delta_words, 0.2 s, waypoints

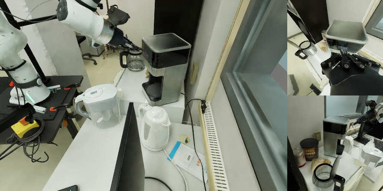R -31 303 684, 68 58 45, 55 0 -84, 0. Camera 645, 0 66 75, 100 0 0

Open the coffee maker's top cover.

R right 1 near 2 cw 1
